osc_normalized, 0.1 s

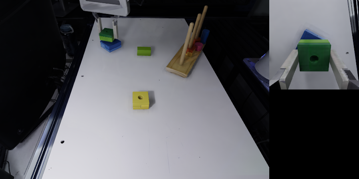R 663 -205 62, 0 0 -100, 95 -32 0, 59. Camera 566 465 412, -3 -69 -73, -100 2 1

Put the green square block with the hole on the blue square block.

[0.000, 0.000, 0.000, 0.000, 0.000, 0.000, 0.54]
